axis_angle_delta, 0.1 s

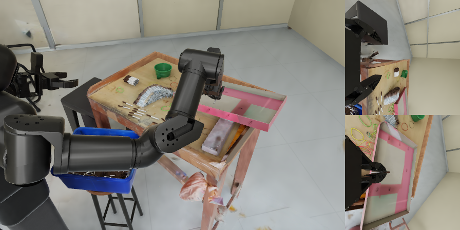R 666 -407 106, 63 -6 -77, 6 -99 12, 3. L 473 226 99, 94 -16 -31, -16 -99 3, 94. Camera -141 -671 695, 66 39 -64, 51 -86 0

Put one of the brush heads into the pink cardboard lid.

right position: 1.5 -0.7 -1.8; rotation: -0.04 0.00 -1.00 3.0; gripper: 0.0
